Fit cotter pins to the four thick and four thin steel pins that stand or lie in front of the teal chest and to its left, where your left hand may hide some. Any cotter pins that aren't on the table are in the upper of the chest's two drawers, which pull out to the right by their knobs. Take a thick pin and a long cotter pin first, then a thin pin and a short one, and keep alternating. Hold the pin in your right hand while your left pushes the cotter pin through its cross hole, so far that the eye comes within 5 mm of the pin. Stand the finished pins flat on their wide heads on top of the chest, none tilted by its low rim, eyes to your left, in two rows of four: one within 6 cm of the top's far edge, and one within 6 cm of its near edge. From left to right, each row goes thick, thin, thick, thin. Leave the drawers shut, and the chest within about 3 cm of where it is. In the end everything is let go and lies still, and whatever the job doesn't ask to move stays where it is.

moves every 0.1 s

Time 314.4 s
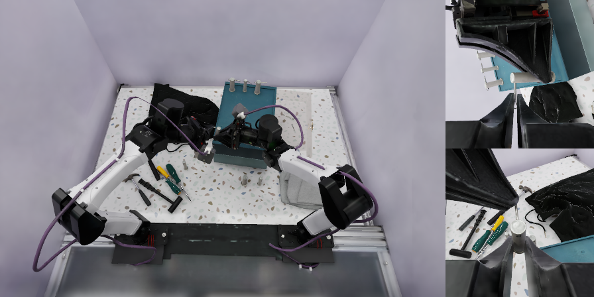C560 R493686374405505532532513594014 L492675372580551532466582454002

L505502499
L506503498
L508504498
L508504498
L506503498
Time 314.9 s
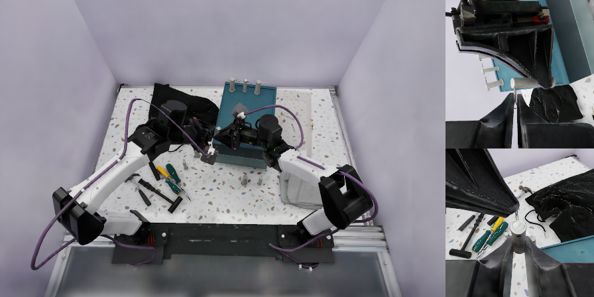C560 R493685374405504532532513594014 L494675372580551533467582454002

L504503499
L503503499
L503503499
L503503499
L503503499
L502502499
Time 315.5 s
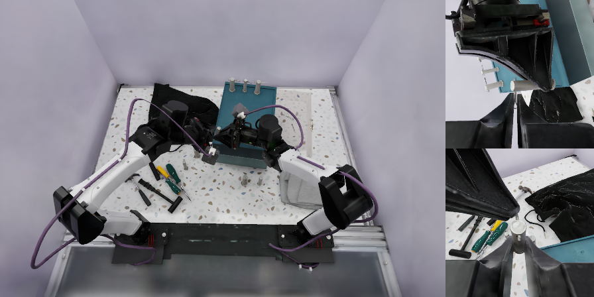C560 R493685374405504532532513594014 L494675372580551533467582454002

hold
hold
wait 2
L500500499499501500518
L500500499499501500518
L499500500499501500516
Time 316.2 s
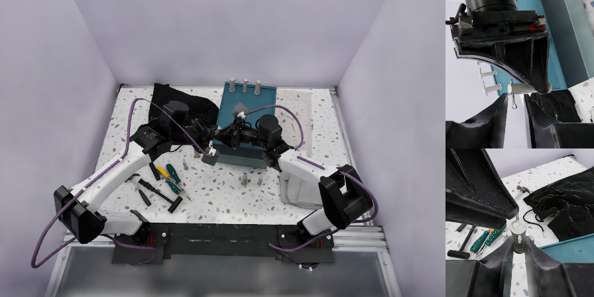C560 R493686375406505534534513593014 L495676371581551530466581453018

R499500498 L498499502
R499500497 L498498504
R499500497 L498497504
R499500497 L498497504
R499500498 L493497507
R499499498 L490496509
R499499498 L487497511
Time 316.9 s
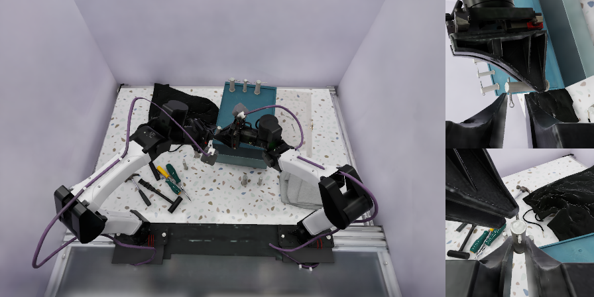C560 R493686375406505534534513593014 L494677372580552530466581452019

R499499498 L488496510
L491495507
L493494506
L493493506503501499500
L493493506
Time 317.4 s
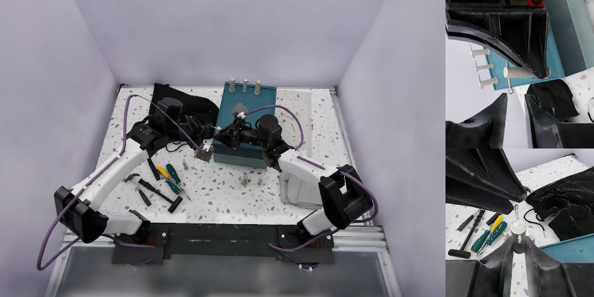C560 R493686374406505533533513593014 L490677374580552531466581451019

L495494505
L497494503
L499494502
L499495501
L499495502
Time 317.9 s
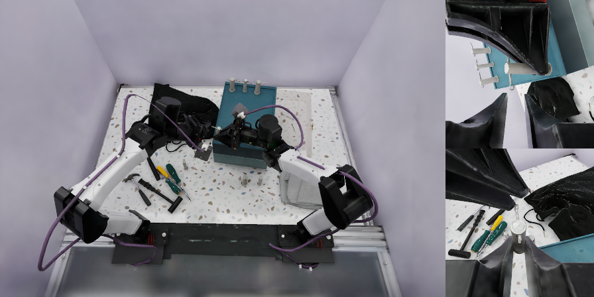C560 R493686374406505533533513593014 L489677375580552531467581452019

L499495502
L499495502
L499495501
L500496501
L500498500
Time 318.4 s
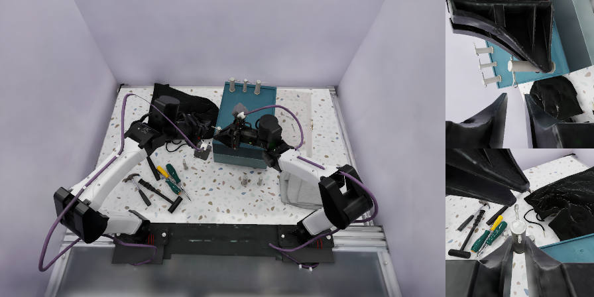C560 R493686374406505533533513593014 L489676376580551531467582453019

hold
hold
hold
L500499500500500500481
L501498501500500500481
L501498500500500500489
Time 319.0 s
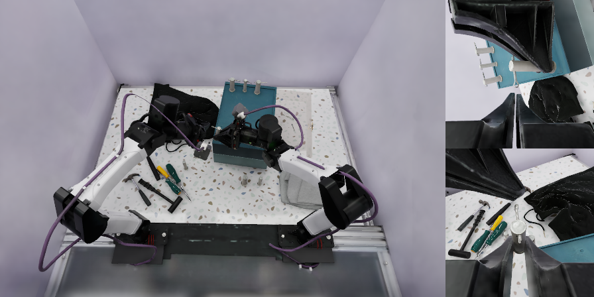C560 R493686374406505533533513593014 L489675376580550531467582454000

L501499500
L506503498
L512504495
L516505494
L517505495
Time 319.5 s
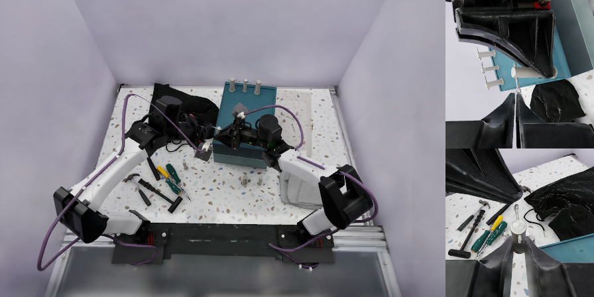C560 R493686374406505533533513593014 L491675374581550530466582455000

L516506498
L515506500
L511506502499497500500
L507505503499497500500
L503505504499497500500
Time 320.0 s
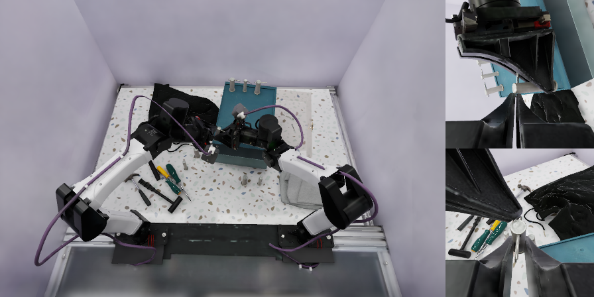C560 R493686374406505533533514593014 L495676372581551529465582454000

L503504504
L499503505
L495502507
L493502507
L492501506
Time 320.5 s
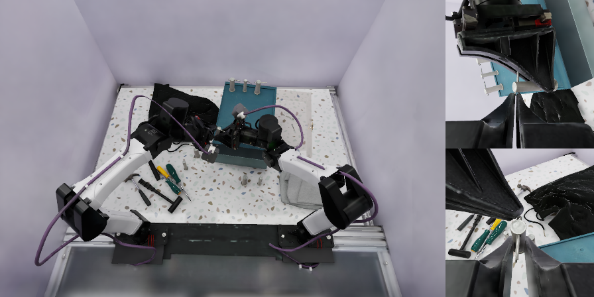C560 R493686374406506533534514593014 L495676373581551530466582454000

L490501506
L491500505
L491500503
L495500500
L497500499
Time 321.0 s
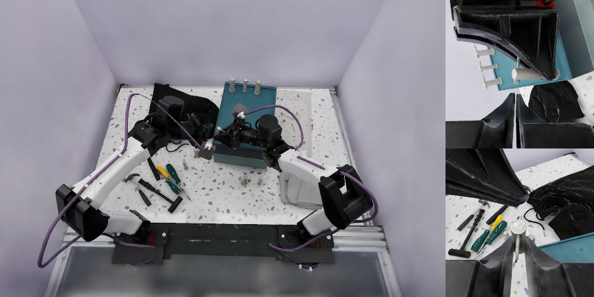C560 R493686374406505533534514593014 L492676376580551532467582453000

L499499498
L499499498
L499499498
hold
hold
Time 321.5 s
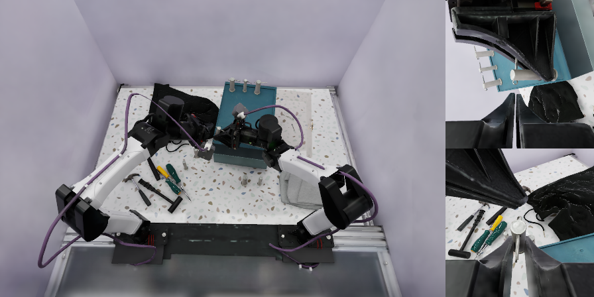C560 R493686374406505533533514593014 L492676375580551531466581453000

hold
hold
hold
hold
R510499509500501501490 L498504494494496501500
R520497518500502503490 L496508489487493503500
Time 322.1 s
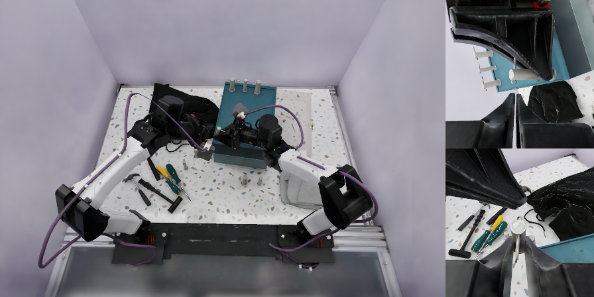C560 R494686375406504533533513593014 L491676375580552530466580451000

R529498529502503502490 L494512485482491503514
R534501536503504502490 L492515484481489502513
R531505536504503500490 L492521483480490502512
R529509535504501499490 L491522483480489502500
R529509535505500498490 L489521483480489501500
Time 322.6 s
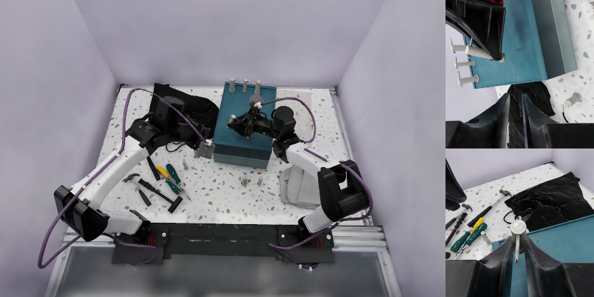C560 R507684388408500538538510592014 L489679370577558527471569434013

R530509535506500497490 L488520483480489501500
R521508525505499498490 L491516486485491501500
R523509522502497498490 L490516485484492501500
R526509522499495498490 L491517484483492501500
R534509528498494498490 L489518482481491501500
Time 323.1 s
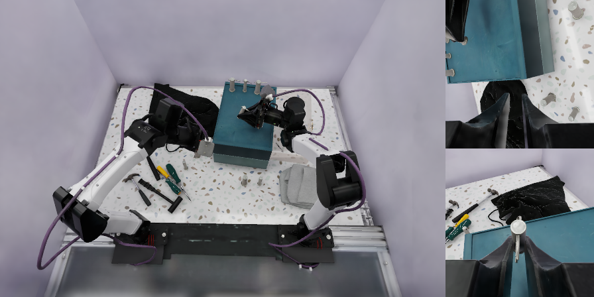C560 R517683398407498537537503593014 L486683366574563523476557421013

R527511522497496498490 L491515485485493501500
R527515518493493497490 L490515485485493501500
R527518516490490497490 L490515484484493500500
R534517522488489496490 L489516482481492500500
R530520517488493497490 L491514484484494500500
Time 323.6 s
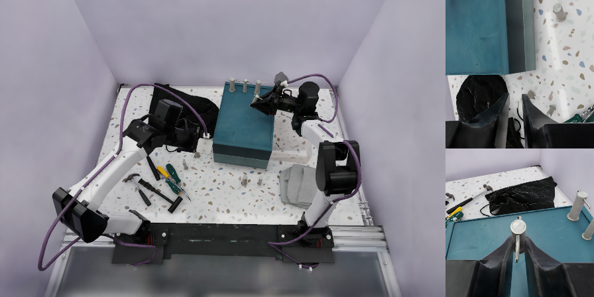C560 R529681409405500530530501595014 L483686363572566519483544412013

R526525517488494496490 L491516483484493500500
R522527517489494495490 L491517482483493500500
R527525527490494494490 L490519481481492500500
R524526520490497495490 L491518483484494500500
R525530520489499495490 L491521482482493500500
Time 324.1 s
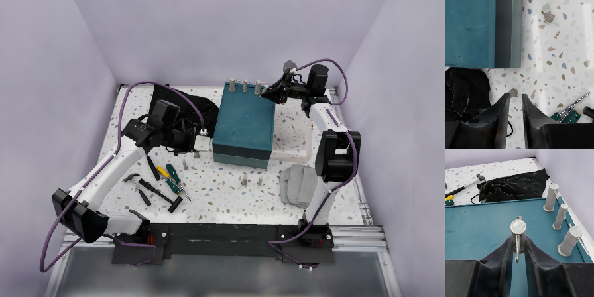C560 R538681419404506526526500596014 L480688360572568515490532406013

R522534519489499494490 L491523480481493500500
R522531528492499493490 L490524479479492500500
R519530519491500495490 L492521481483493500500
R518535514489500495490 L493519482483494500500
R515536511489500496490 L493517483483494499500
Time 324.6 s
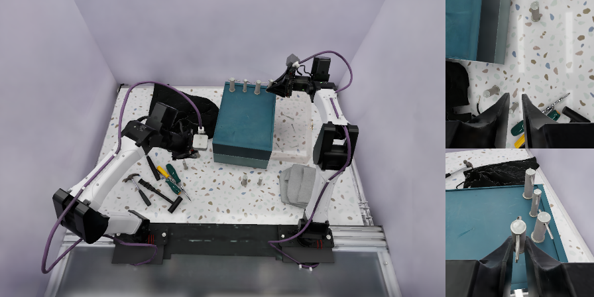C560 R544684430404512526526495597014 L478692356571569510497517402013

R514532515491500496490 L493516484483494499500
R514533512490501496490 L493517484483495499500
R513531507489502497490 L496517484485497500500
R510529504490502497490 L497516486487498501500
R507528502490501498490 L498515488489499501500
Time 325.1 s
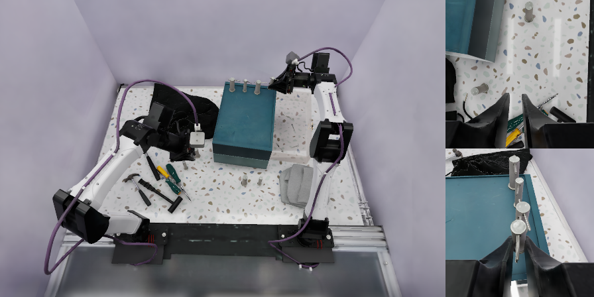C560 R547688436405517527526493596014 L476692354573569507502508400013

R505526503491501499490 L498515490491499501500
R504527503491501499490 L499514491492499501500
R504528502490501499490 L499514491492499501500
R503526503491500499490 L499512493493499502500
R503524502491500500490 L500508495495499501500
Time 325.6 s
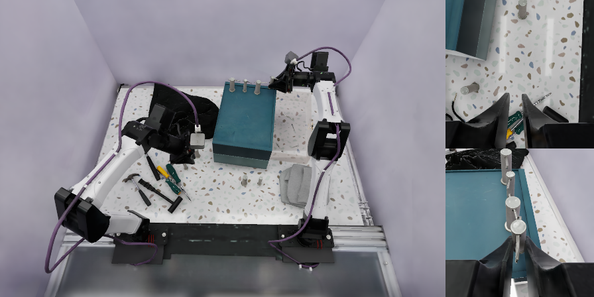C560 R548690440406518527526492596014 L476695353572570503503501400013

R502524498490500500490 L500504497
R501523494489500501490 L500502498
R502520494490500501490
R501519495491500501490
R501519495491500501490
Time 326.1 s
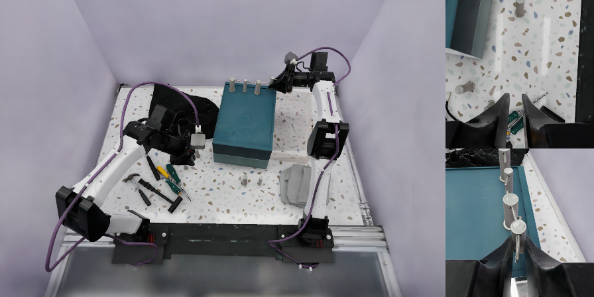C560 R548692440406519527526494596014 L476696352571570502503499400013

R501518495492500501490
R501515495493500501490
R501511496495500500490
R501507497497500500490
R501504499
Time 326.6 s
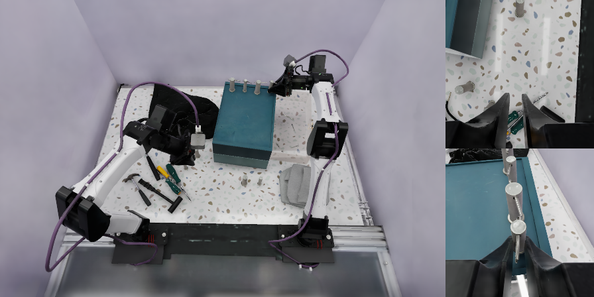C560 R548696439406520526526500596014 L476696352571570502503499400013

hold
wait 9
R500502501
R501505501500500498490
R501507502
R501508502499500496490
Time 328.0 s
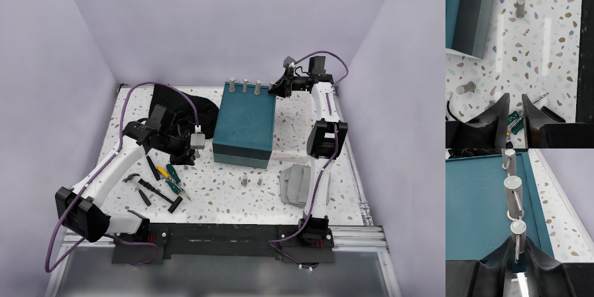C560 R548698439406522525526501597014 L476696352572570502503500400013

R501507501499500497490
R500504500
R500504498
R500504498
R499504498
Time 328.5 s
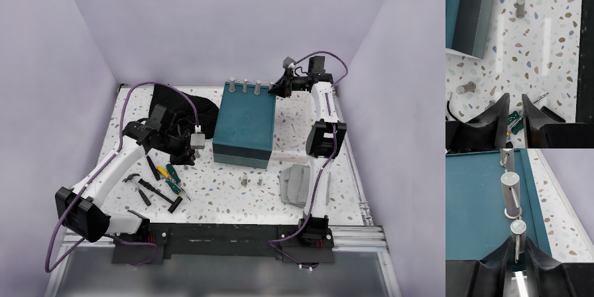C560 R549699440406522525526499597014 L476696352572570502503500400013

R499504498
R500504498498501499515
R500504498498501499515
R500504499498501499514
R499496500
